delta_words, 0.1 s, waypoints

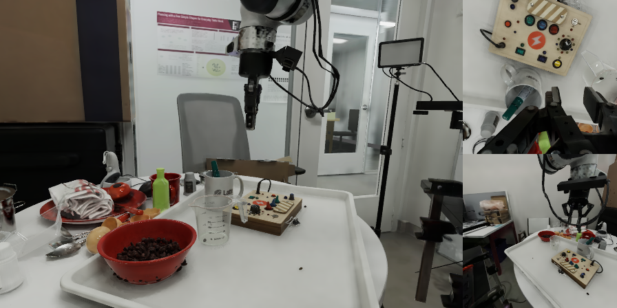R 46 50 663, -5 100 -4, -15 -5 -99, 28. Camera 293, 0 18 98, 100 -2 0

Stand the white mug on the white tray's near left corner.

R left 33 down 26 away 18 tipaway 0 open 1
